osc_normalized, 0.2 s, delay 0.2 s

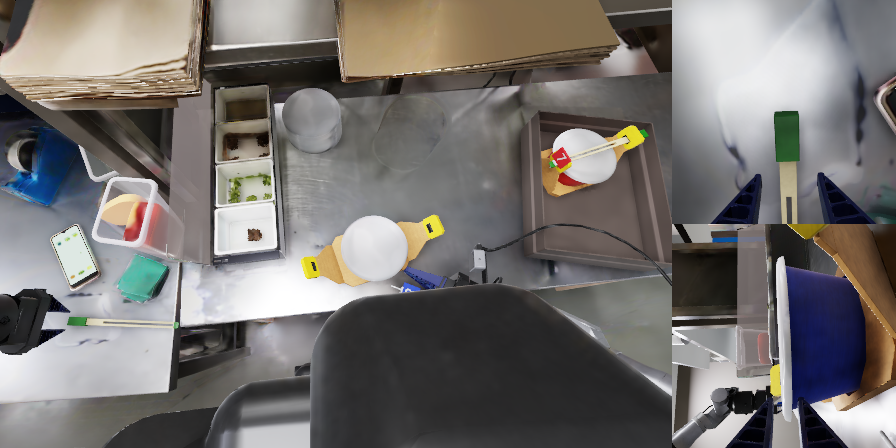R 235 -138 118, 61 79 -6, -4 -4 -100, 18. L 216 638 64, 2 8 -100, 99 -15 0, 38. Camera 136 33 819, 30 -3 -95, -11 -99 0

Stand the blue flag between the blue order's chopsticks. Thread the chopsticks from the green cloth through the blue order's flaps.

[-0.042, -0.017, -0.028, -0.242, -0.207, 0.160, 0.51, 0.000, 0.000, 0.000, 0.000, 0.000, 0.000, 0.25]
